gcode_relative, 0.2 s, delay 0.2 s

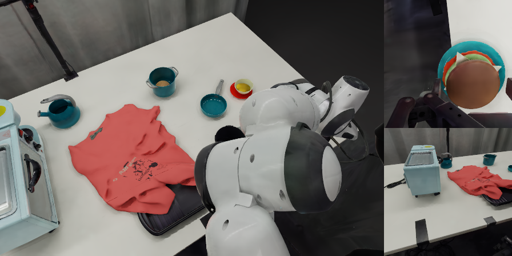R 217 -543 47, -10 16 -98, 95 -27 -14, 84. Camera 209 11 871, 38 -34 -86, -66 -75 0

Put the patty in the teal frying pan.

G91 G1 X0.1 Y-0.8 Z0.9 A-0.2 B-0.1 C-0.2 S53.1
